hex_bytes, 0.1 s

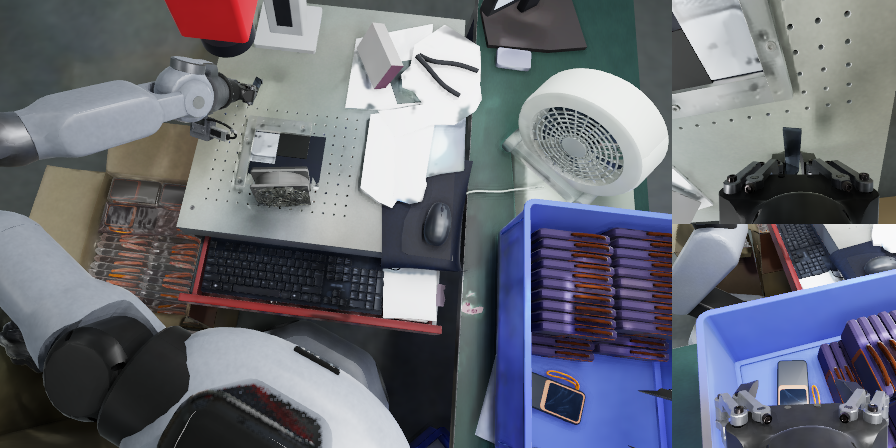R 482 747 -100, -53 82 21, 37 0 93, 86. L -196 882 601, 22 79 57, -94 2 34, 17. Camera 937, 0 96 29, 100 0 0

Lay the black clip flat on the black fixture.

80080080080080080007A8287517D78F680494AFFF
